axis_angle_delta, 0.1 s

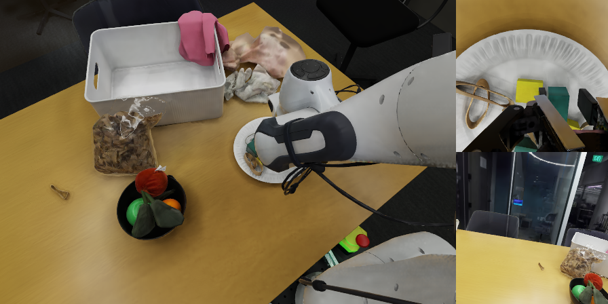R 314 -163 37, -1 0 -100, -37 93 0, 36. Camera 127 204 763, 37 -32 -87, -66 -75 0

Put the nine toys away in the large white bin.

position: 0.7 -0.1 -0.4; rotation: 0.05 -0.50 -0.86 0.7; gripper: 3.2
